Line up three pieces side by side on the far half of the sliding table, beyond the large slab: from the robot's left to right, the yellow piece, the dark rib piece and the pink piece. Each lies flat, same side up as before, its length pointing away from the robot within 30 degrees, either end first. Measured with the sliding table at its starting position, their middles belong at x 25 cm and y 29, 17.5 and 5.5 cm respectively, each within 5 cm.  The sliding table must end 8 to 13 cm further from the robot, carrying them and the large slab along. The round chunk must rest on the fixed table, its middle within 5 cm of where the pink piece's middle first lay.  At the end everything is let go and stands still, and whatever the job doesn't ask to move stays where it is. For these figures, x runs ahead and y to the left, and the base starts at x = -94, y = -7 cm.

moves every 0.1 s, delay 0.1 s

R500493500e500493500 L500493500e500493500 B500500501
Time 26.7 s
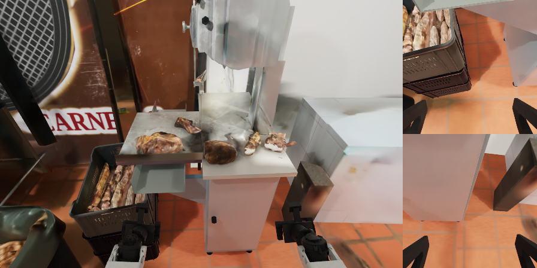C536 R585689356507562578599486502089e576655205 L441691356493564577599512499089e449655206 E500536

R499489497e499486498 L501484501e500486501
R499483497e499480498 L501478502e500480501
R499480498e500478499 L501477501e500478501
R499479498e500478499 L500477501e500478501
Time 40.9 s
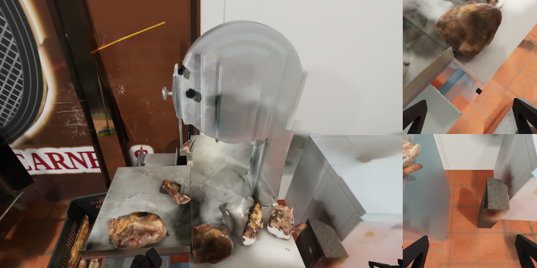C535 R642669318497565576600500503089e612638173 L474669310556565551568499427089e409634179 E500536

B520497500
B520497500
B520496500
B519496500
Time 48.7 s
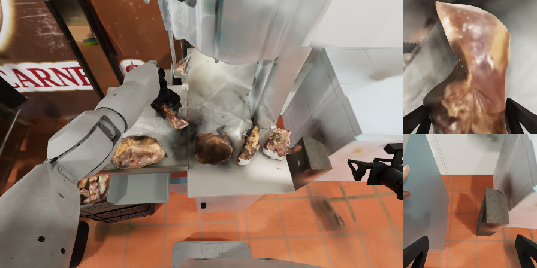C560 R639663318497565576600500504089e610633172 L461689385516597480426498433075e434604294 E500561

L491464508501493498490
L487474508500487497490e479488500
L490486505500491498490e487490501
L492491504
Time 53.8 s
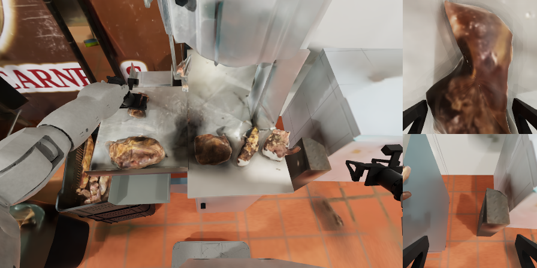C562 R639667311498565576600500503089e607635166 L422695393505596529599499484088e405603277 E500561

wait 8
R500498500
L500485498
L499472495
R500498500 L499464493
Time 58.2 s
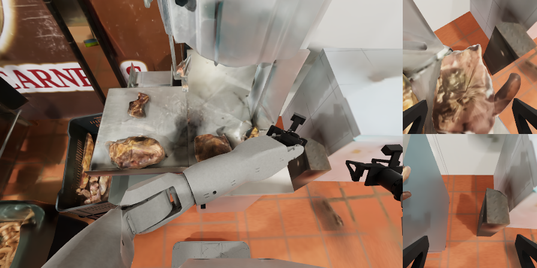C562 R639667311498565576600500503089e607635166 L581677339534580550584499446088e466634264 E500561

L499498502
L499498502
L499498501
L500498501
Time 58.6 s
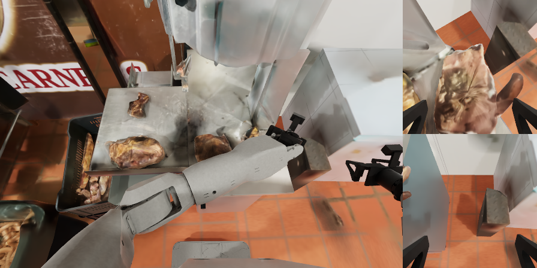C562 R639667311498565576600500503089e607635166 L581678339533580550584499446088e466634264 E500561

L500498500
L500498500
L500498500
L500498500
L500498500
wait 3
L505507511500501500500
L511514521500503500500
L514520531
L520518532
L519521520
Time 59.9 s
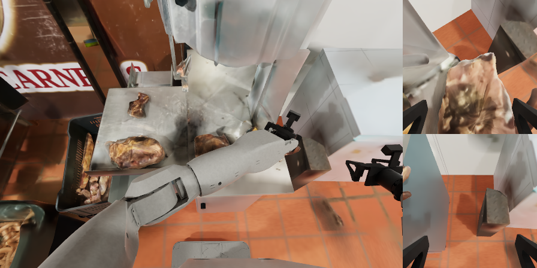C562 R639667311498565576600500503089e607635166 L582685347533581549583499445088e469631268 E500561

L514525509
L507522502e512493504
L502520499e507495503
L499510500500501500460
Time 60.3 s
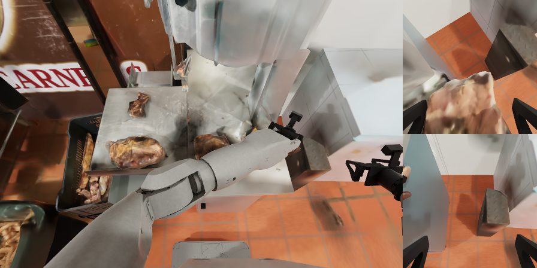C562 R639667311498565576600500503089e607635166 L589694353534580550583500444089e479627271 E500561

L500504499499501500460
L501501498500500500460
L501500498500500500460
L500501498500500500460
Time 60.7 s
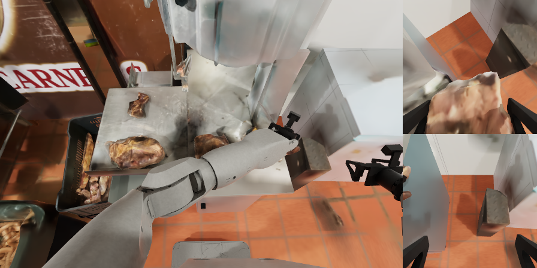C562 R639667311498565576600500503089e607635166 L588695353534580550583500444078e479626272 E500561

L500486498
L501471498
L496461497
L493455500502499498490
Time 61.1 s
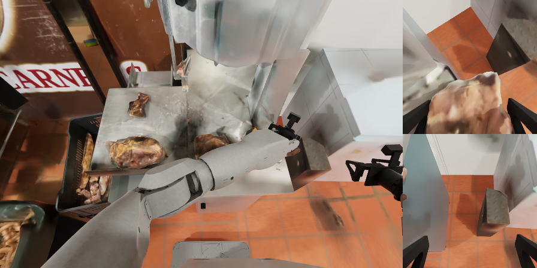C562 R639667311498565576600500503089e607635166 L587694351532582548583500444078e477627271 E500561

L495468503502499498490
L500486501
L503495499
L504494499
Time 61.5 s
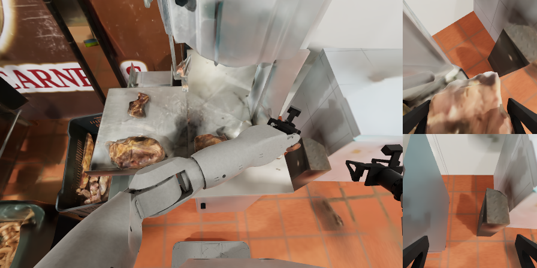C562 R639667311498565576600500503089e607635166 L583685352532581550584501445078e472628272 E500561

L504492501
L504492502
L504492501
L503493502
L502494501
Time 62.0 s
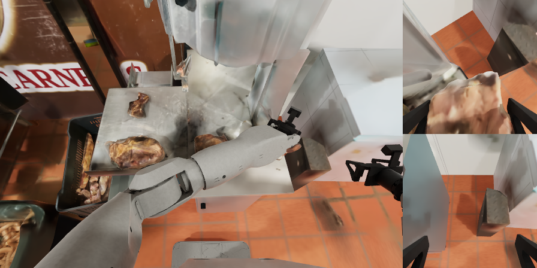C562 R639667311498565576600500503089e607635166 L584684351532581549584500445078e472628272 E500561

L502496501
L500498501
L500499500
hold
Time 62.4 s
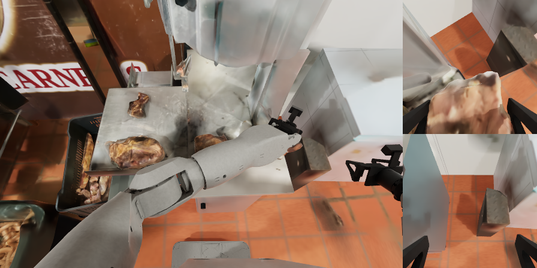C562 R639667311498565576600500503089e607635166 L584683351533580550584500445078e471628272 E500561

hold
L485491493502499499490
L471483485504498498490
L453481476505498497490
L435489474504496498490
L424489477504495498490e427514468
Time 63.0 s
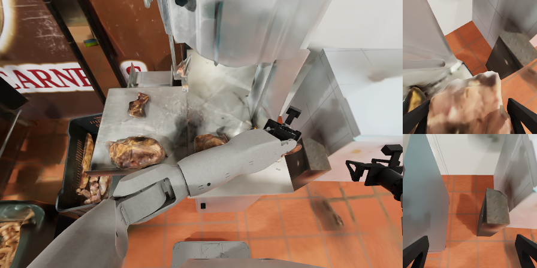C562 R639667311498565576600500503089e607635166 L576675345536576555584499446078e459631268 E500561

L421485479505495498490e426510465
L416483487505495498490e426503466
L415483490504495498490e426497468
L411483498503495499490e427491470
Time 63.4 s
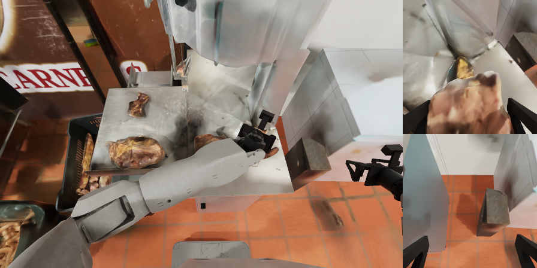C562 R639667311498565576600500503089e607635166 L551670341534572561587500451078e436634258 E500561

L408484504502495500490e428485471
L406486510502495500490e430480473
L407487513502495500490e433476475
L408491516502495500490e437473477
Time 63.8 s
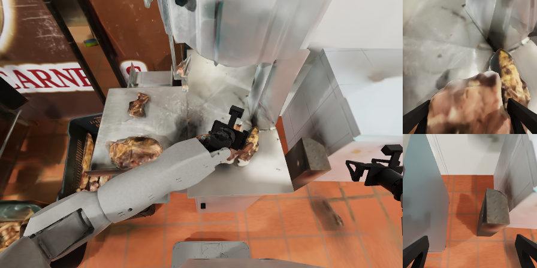C562 R639667311498565576600500503089e607635166 L525664343533569564589499455078e415631251 E500561

L409494519501495501490e442471478
L412496523501494501490e449470481
L416498525501494501490e457472484
L424503528501494501490
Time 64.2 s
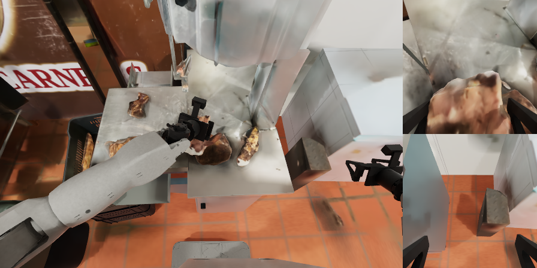C562 R639667311498565576600500503089e607635166 L495662352530567568592498461078e397622245 E500561

L430507529500493501490
L440511534498491501490
L444511541497488501490
L452513551497485502490
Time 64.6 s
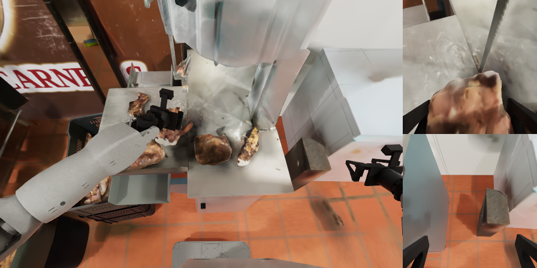C562 R639667311498565576600500503089e607635166 L468666364521569570596499471078e389616243 E500561

L461516555496483501490e532515525
L476522558494481500490e549520534
L487528558492480500490
L493532557491480499490e565510550
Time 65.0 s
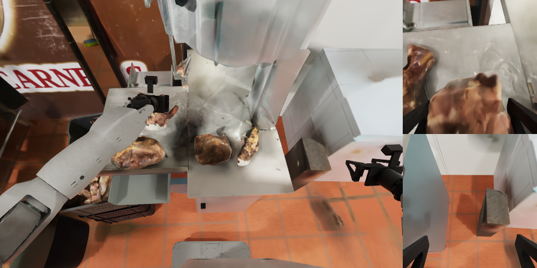C562 R639667311498565576600500503089e607635166 L452671383505572569600501492078e398620251 E500561

L492530560491479499490e570502555
L491527554493482499490e564496551
L493528546494484499490e559491547
L497529529496490499490e543493531
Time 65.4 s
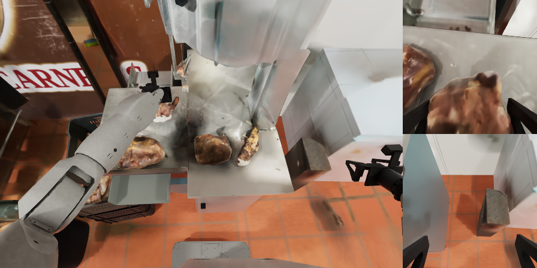C562 R639667311498565576600500503089e607635166 L450684400492579561599500513078e418623266 E500561

L502529513498496500490e529496517
L503523501
L502520497
L499515495499500499514
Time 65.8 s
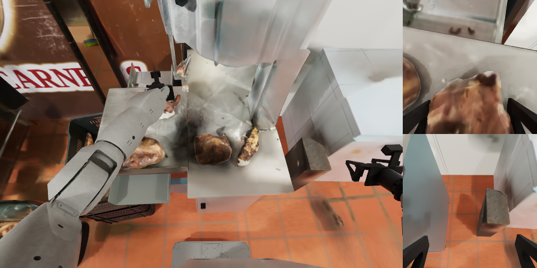C562 R639667311498565576600500503089e607635166 L450693409487580559598500522078e431622275 E500561

L497509495498500500512
L497506495498500501511
L498506495
L498506495
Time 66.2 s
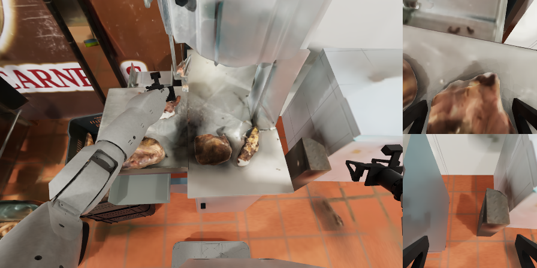C562 R639667311498565576600500503089e607635166 L450694409487579559598499522088e432621275 E500561

L497506494
L497504496
L498502498
L499501498
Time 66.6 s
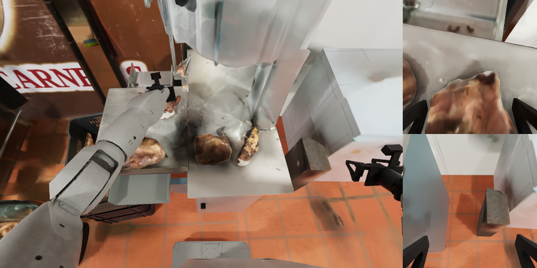C562 R639667311498565576600500503089e607635166 L450695409487580559598499522088e432622275 E500561

L499500498
hold
L500486497
L500473495
L499466491501502500500
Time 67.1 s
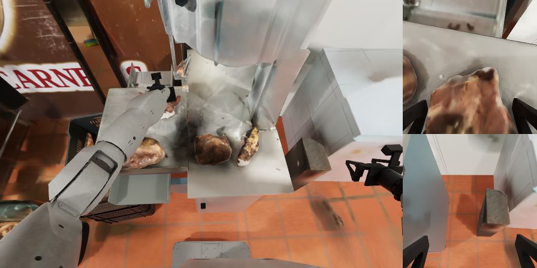C562 R639667311498565576600500503089e607635166 L451693407487580558598500522088e430622274 E500561

L496466488502502500500
L499478470506509499500
L506492452508517499500
L512505434509521499500e443508437
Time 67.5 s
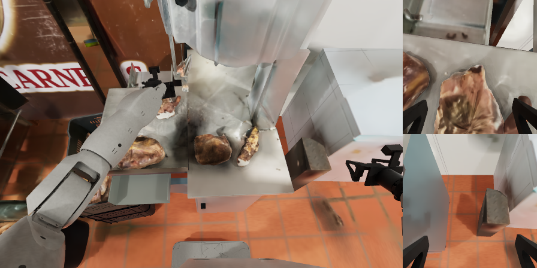C562 R639667311498565576600500503089e607635166 L453680402494577564599497513088e419623266 E500561

L515509426509522500500e445504435
L530504429508520500500e459503444
L544499433506518500500e472502455
L552495448503512500500
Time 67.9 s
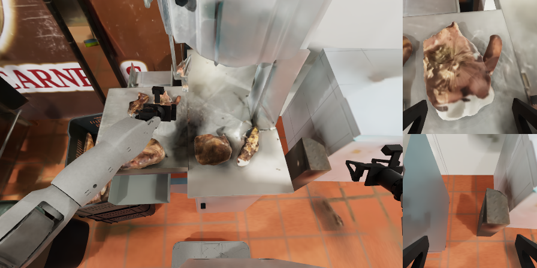C562 R639667311498565576600500503089e607635166 L460682377511570571599498487088e403626247 E500561

L560491460502508500500
L561483469502507501500
L563483471500507501500
L563485471499506501500e527517496
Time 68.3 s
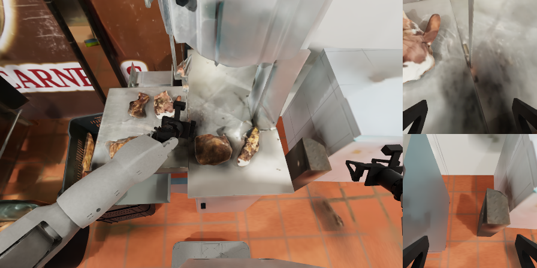C562 R639667311498565576600500503089e607635166 L483680361518569570597500475088e404629240 E500561

L565484473498506500500e532518498
L568488470497506499500
L568490470496506499500
L565492471495506500500
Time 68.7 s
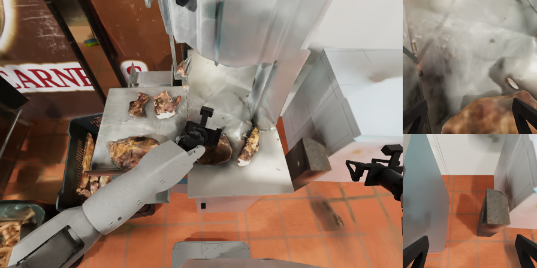C562 R639667311498565576600500503089e607635166 L507676349522572566594502466088e415636239 E500561

L565495471494506500500
L563499470494506501500
L561501470495505501500
L549501476496504501500
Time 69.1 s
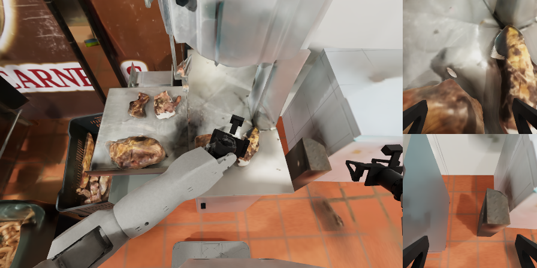C562 R639667311498565576600500503089e607635166 L532676336526577558591501458088e430641240 E500561

L537503481496503500500
L519500491
L503499499
L496499502
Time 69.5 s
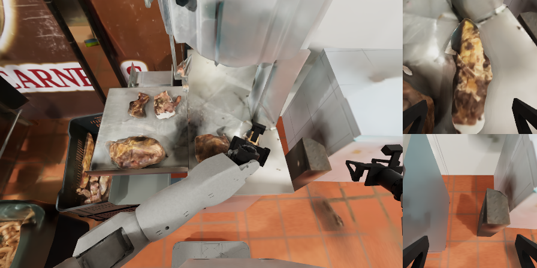C562 R639667311498565576600500503089e607635166 L546677329529579554589499454088e441644240 E500561

L497499502
L497499502
L497499502
L498499502
L499499501
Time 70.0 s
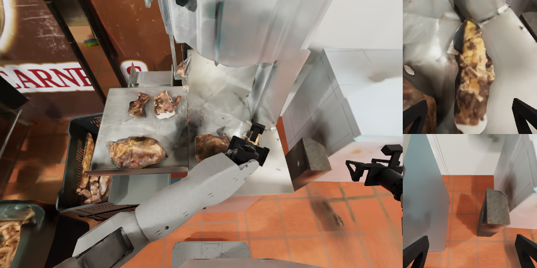C562 R639667311498565576600500503089e607635166 L545677329528579554589499455088e440644240 E500561

L500498500
L500498500
L500498500
L500498500
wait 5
L504508507
L508518514
L511528519
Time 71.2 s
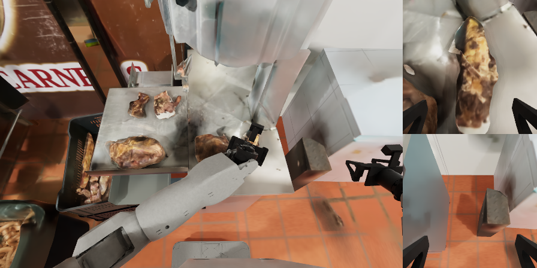C562 R639667311498565576600500503089e607635166 L544680331527580553589499455088e441644240 E500561

L513527522
L514522519
L511519516
L507516513e508493515
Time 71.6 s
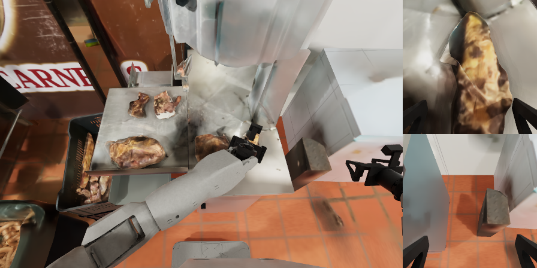C562 R639667311498565576600500503089e607635166 L549691338528580553589499455088e445643246 E500561

L504514510e505493514
L500507506499501501460
L499499505500500501460
L501497502500500500460
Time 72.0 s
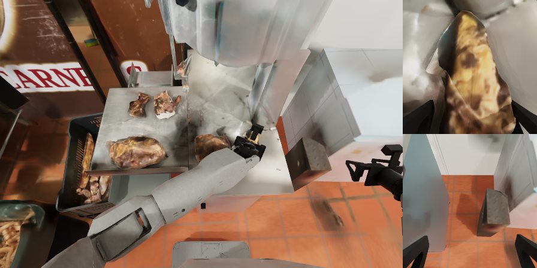C562 R639667311498565576600500503089e607635166 L551696340528580553589499455073e447641249 E500561

L501497501501500500460
L500498502501500500460
L501498501500500500460
L500483501
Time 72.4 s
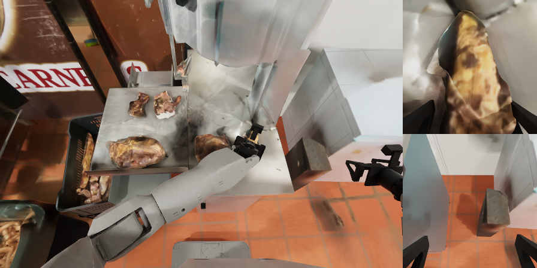C562 R639667311498565576600500503089e607635166 L551696340528580553589499455073e447641250 E500561

L500469501
L495459502
L493455503503500498490
L495472502
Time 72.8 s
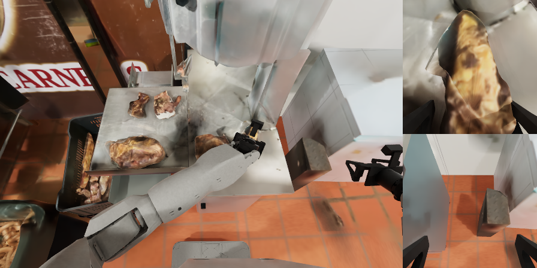C562 R639667311498565576600500503089e607635166 L548687341526581552589500455073e446641250 E500561

L500489499
L501497499
L503496499
L503495500
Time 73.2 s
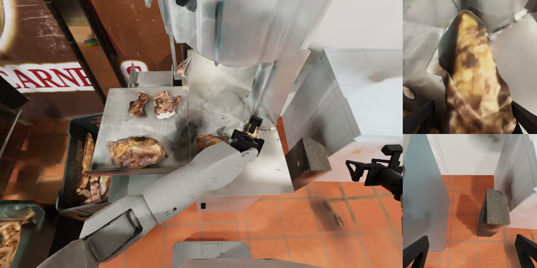C562 R639667311498565576600500503089e607635166 L546684341526581553589501455073e444641249 E500561

L503494500
L503494501
L502495500
L501496501
L501497501
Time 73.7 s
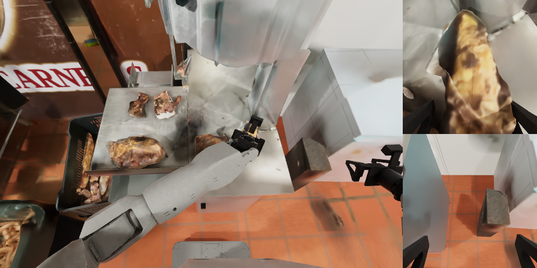C562 R639667311498565576600500503089e607635166 L547683341526580553589501455073e443641249 E500561

L500498501
L500498501
L500498501
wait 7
L484490499
L468481498501501499490
L447476497503501498490
L428481498503500500490
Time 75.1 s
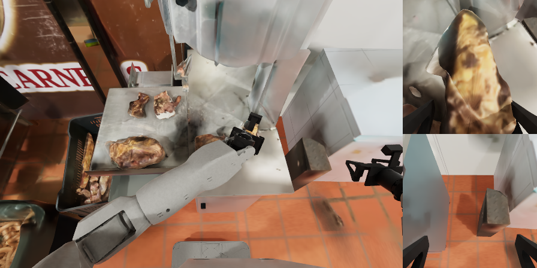C562 R639667311498565576600500503089e607635166 L543676340530578554588498453073e437640248 E500561

L420485498e427476490
L420485496e426470491
L416484501498498502490e428466491
L410481506497496502490e431462491
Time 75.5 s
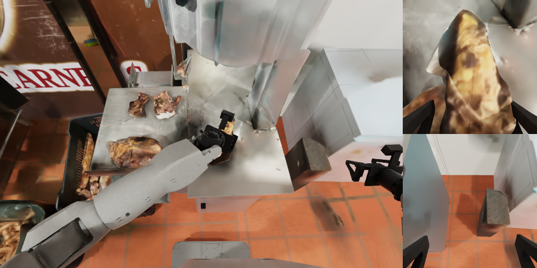C562 R639667311498565576600500503089e607635166 L518673340529578555589499454073e415634245 E500561

L403484511496494504490e434459492
L402489513494493505490e438456492
L401495517493492505490e444455494
L405496522494492504490e451456497
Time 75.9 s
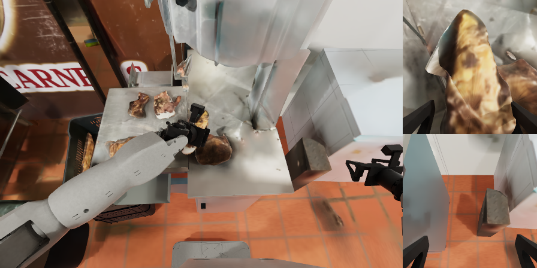C562 R639667311498565576600500503089e607635166 L495669343526581553591498459073e399625243 E500561

L410498529495492504490e461460500
L416500533497491504490
L425502535498492503490
L435505533497493501490
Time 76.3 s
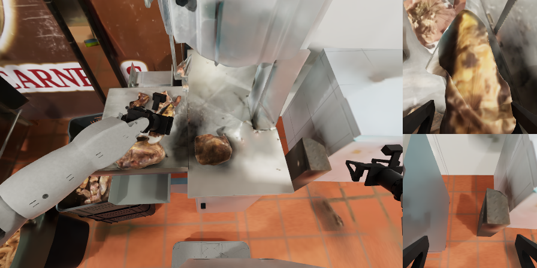C562 R639667311498565576600500503089e607635166 L458669355515586549595500470073e383610244 E500561

L439508533498493500490e490478512
L436507537500492501490e492479514
L434505540502492501490
L432505542503491501490
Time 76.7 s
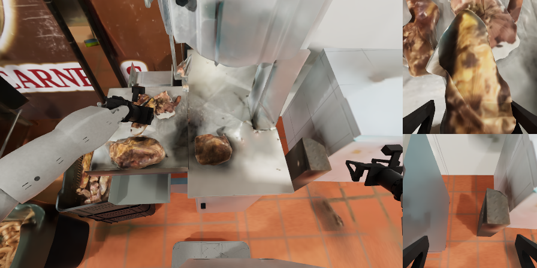C562 R639667311498565576600500503089e607635166 L437674368513586549597498478073e381604248 E500561

L435511540503492501490
L439515538504492500490
L444518537505493499490
L448519536505493499490
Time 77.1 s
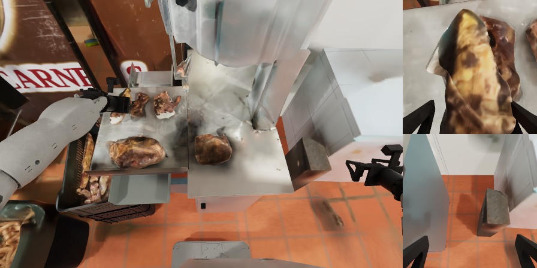C562 R639667311498565576600500503089e607635166 L410679385506583555599500489073e383603253 E500561

L457519530504494500490
L467518524503495500490
L485522512
L496525505
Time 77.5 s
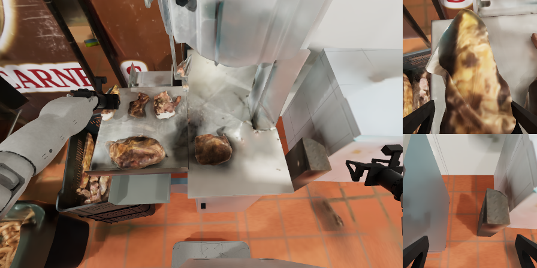C562 R639667311498565576600500503089e607635166 L394687395502580559600501496073e390605261 E500561

L502523500
L501518499
L499508500500500500517
L498501500500500500517
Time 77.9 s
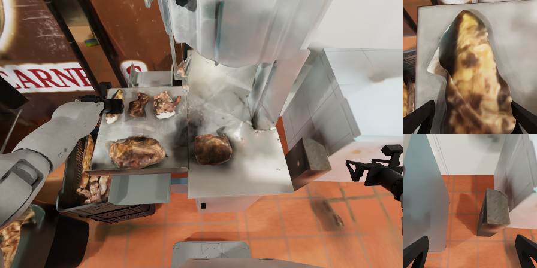C562 R639667311498565576600500503089e607635166 L396696396503580559600500496073e396608264 E500561

L497500498500500500515
L496502496
L495504494
L497502496
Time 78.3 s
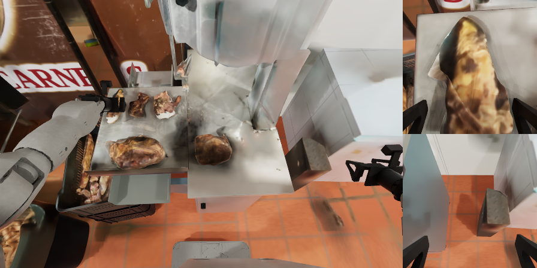C562 R639667311498565576600500503089e607635166 L396695398503579561600500495088e396608265 E500561

L497500497
L498500498
hold
hold
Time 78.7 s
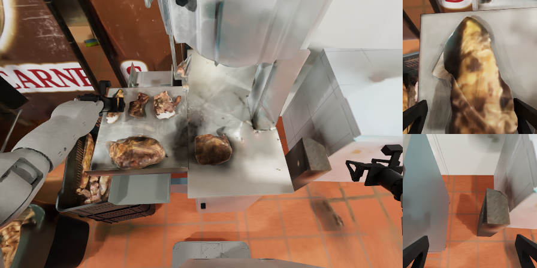C562 R639667311498565576600500503089e607635166 L395695397503579561600500495088e396608265 E500561

hold
hold
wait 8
L500486495
L500474489
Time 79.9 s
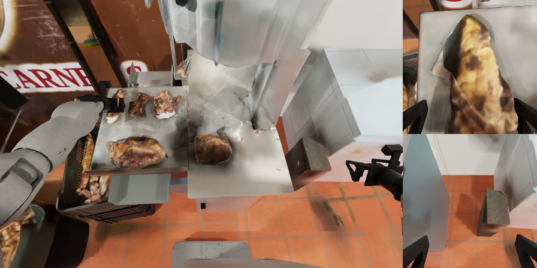C562 R639667311498565576600500503089e607635166 L396695397503580560600500495088e395607264 E500561

L499466484500501500500
L498464482500503501500
L518474477501514501500
L538483473502523500500
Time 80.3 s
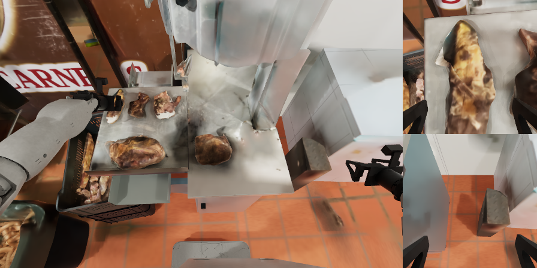C562 R639667311498565576600500503089e607635166 L398683391507580560599499490088e385603256 E500561

L550492471502528500500
L554494473502529500500e490493488
L556492475503530499500e495495494
L556490477503530498500
